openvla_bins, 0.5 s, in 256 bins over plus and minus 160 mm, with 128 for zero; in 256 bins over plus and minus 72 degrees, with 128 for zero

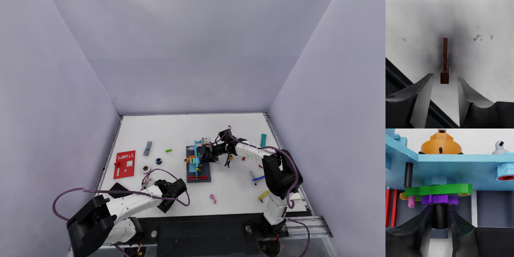R 61 173 871, -87 35 35, -4 -76 65, 20. L -131 387 778, -26 44 86, 56 -65 51, 34. Camera 878, 0 -62 -79

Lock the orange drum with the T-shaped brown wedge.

128 128 128 128 128 128 19 127 129 127 127 128 129 0
